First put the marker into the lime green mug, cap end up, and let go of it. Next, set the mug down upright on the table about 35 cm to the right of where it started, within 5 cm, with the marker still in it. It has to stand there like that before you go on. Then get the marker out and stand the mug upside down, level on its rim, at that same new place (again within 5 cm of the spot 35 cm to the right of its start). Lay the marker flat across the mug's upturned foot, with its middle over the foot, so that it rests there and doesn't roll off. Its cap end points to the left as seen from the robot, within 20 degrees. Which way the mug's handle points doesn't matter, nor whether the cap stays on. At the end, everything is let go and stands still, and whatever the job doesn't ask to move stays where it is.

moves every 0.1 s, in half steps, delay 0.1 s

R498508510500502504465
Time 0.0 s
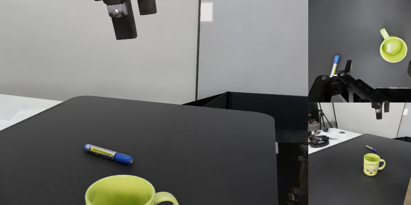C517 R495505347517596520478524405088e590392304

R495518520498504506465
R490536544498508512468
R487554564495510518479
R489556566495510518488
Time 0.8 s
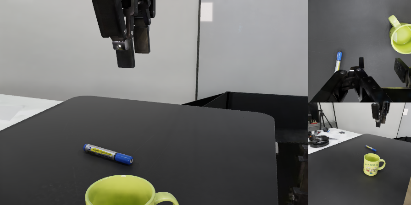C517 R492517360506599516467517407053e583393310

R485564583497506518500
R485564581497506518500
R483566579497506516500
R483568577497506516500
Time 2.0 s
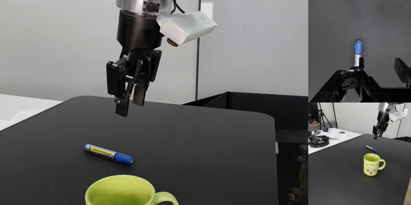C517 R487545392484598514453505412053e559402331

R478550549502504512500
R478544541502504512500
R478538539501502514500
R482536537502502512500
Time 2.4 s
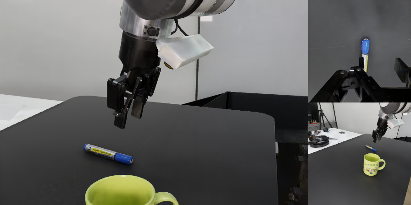C517 R486553398480597515450503413053e554407339

R485532533502502510500
R487524529502502508500
R485520523500502508500
R485516521500502508500
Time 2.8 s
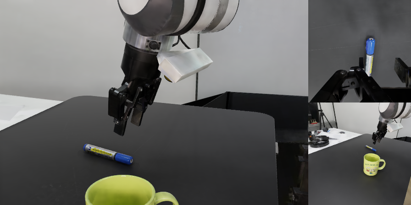C517 R485557401477596515449501414053e553410344

R487514522502500508500
R489516522502500508500
R491514520502500506500
R491510516
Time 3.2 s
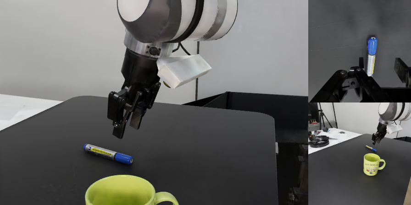C517 R484559403475596515448500414053e553412347

R491504514
R490500510
R492498510
R492498510
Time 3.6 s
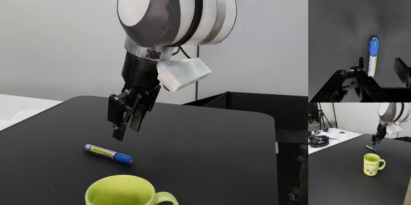C517 R484560403475596515448500415053e553413349

R494500508
R498500506
hold
hold
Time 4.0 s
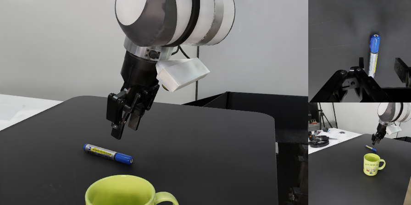C517 R483560404474595516448500414053e553413349

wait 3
R498510500
R498520500
R496542500
R494558502500498500500
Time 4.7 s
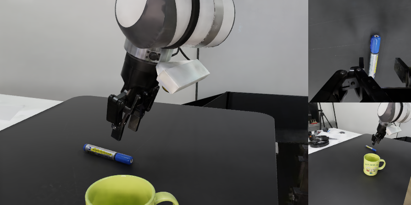C517 R483562404474595516448500414053e552415351

R492566502
R492566504
R492554504
R494542504
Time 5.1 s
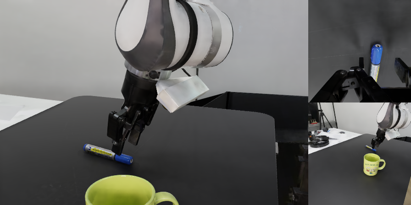C517 R483571404474595515448499414053e549420355

R494528504
R496520504
R496512504
R498508502
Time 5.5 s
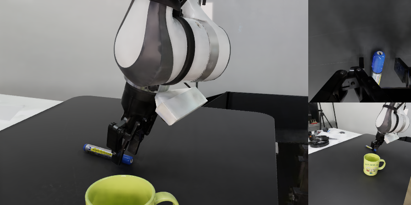C517 R483574404473595515448499414053e547424357

R498504502
hold
hold
hold
R500502500502496498460
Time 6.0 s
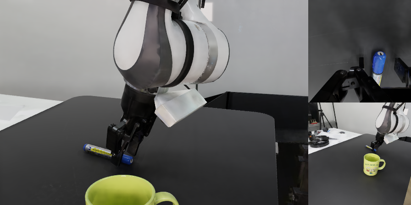C517 R482575405473595515448499414053e547424357

R500502500502496498460
R500502500502498498460
R502502502502500500460
R500500500500500500469
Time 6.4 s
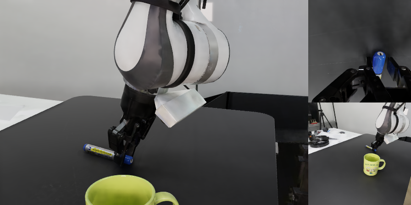C517 R482575405473595515450500414021e547424357

R500500500500500500479
R502500500500502500483
R502500500500502500483
R502500498498502500483
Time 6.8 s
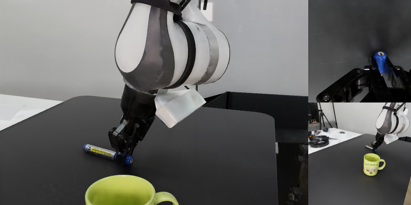C517 R482575405473595516450500413017e546424357

hold
hold
hold
hold
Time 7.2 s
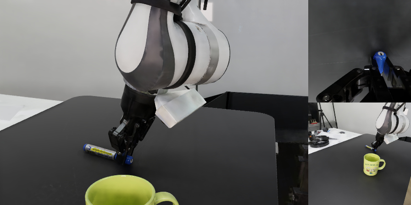C517 R482575405473595516450500414017e546425357

R500490496
R500482494498502498490
R499456482494510492490
R497432470491516486490
